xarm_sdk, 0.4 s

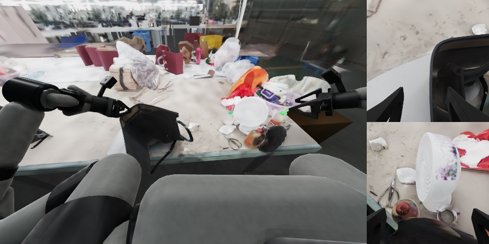R 429 -393 261, 58 54 -61, 68 -74 0, 89. L 440 318 223, 59 -43 -69, -49 -86 13, 45. Base. Camera 63 61 532, 70 1 -71, 1 -100 0
right.set_servo_cartesian([429.4, -393.1, 261.2, -179.6, -52.1, 42.2])
right.set_gripper_position(844)
left.set_servo_cartesian([439.7, 317.6, 223.0, 169.3, -45.7, -21.6])
left.set_gripper_position(421)
base.move(0.0, 0.0, 0.0)

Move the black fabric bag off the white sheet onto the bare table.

right.set_servo_cartesian([429.4, -393.1, 261.1, -179.5, -52.1, 42.1])
right.set_gripper_position(842)
left.set_servo_cartesian([448.8, 311.8, 211.1, 169.2, -46.1, -21.5])
left.set_gripper_position(0)
